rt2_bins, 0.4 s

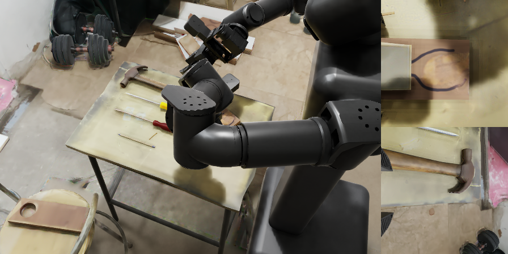R 461 -165 91, 63 -6 -78, -8 -100 0, 49. L 322 17 14, -8 -15 -99, -86 51 0, 92. Camera 178 687 1023, 17 -54 -82, -95 -30 0

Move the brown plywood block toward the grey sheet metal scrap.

0 128 128 128 128 128 128 122 128 128 125 128 128 129 128
